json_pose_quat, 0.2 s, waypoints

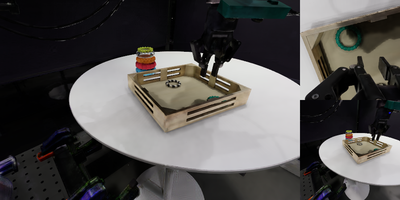R 587 -126 103, -4 0 -100, -86 51 3, 33. Camera 177 -329 267, 56 64 -52, 75 -66 -1
{"arm": {"position": [0.587, -0.126, 0.103], "rotation": [0.017, 0.497, -0.868, -0.008], "gripper": 0.033}}

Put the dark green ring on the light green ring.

{"arm": {"position": [0.588, -0.149, 0.087], "rotation": [0.002, 0.500, -0.866, -0.003], "gripper": 0.032}}
